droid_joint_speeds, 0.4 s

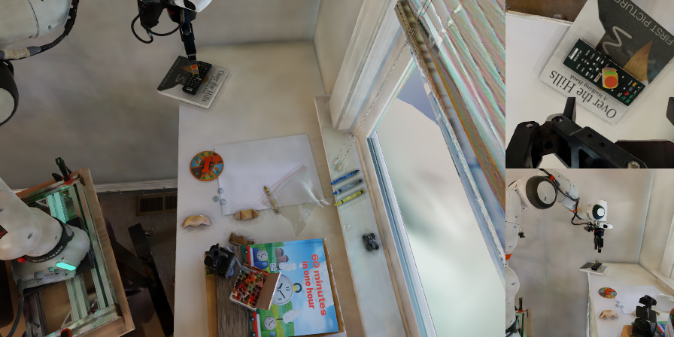R joints 25 13 3 -93 -1 107 39, 564 289 146, 0 0 -100, 20 98 0, 88. Camera 405 -465 850, 20 41 -89, 90 -43 1

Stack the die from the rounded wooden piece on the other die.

[0.00, 0.00, 0.00, 0.00, 0.00, 0.00, 0.00, 0.00]
